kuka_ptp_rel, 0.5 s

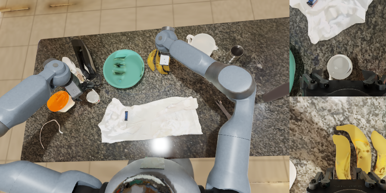R joints -147 -78 95 57 -15 31 -56, 671 -71 53, 26 -4 -97, 16 99 0, 39. L joints 101 33 -54 -100 -10 -23 62, 426 363 125, 0 0 -100, -64 77 0, 88. Camera 156 -35 1020, 27 9 -96, 1 -100 -10

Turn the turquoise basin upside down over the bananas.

R: PTP_REL {A1 1.61, A2 1.66, A3 2.86, A4 3.72, A5 1.09, A6 -0.90, A7 -3.99}
R: GRIP(53.0)
L: GRIP(88.6)
